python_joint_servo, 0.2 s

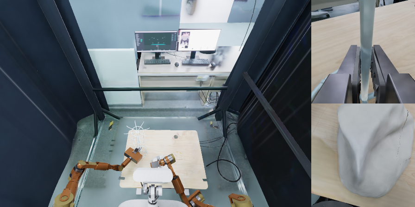R joints 163 -107 -99 -89 -15 103 10, 412 -25 194, 32 9 -94, 29 -96 1, 84. L joints 1 57 20 -68 57 46 -144, 603 168 75, 81 -50 -31, -53 -85 -1, 6. Camera -45 -28 1450, 68 3 -73, 2 -100 -2
right.servo_j([2.843, -1.872, -1.728, -1.552, -0.254, 1.793, 0.180])
right.gripper.move(0.084)
left.servo_j([0.012, 0.999, 0.347, -1.191, 1.003, 0.796, -2.521])
left.gripper.move(0.006)

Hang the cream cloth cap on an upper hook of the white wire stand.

right.servo_j([2.839, -1.873, -1.729, -1.545, -0.255, 1.785, 0.183])
left.servo_j([0.008, 0.993, 0.358, -1.177, 1.054, 0.781, -2.571])
left.gripper.move(0.000)
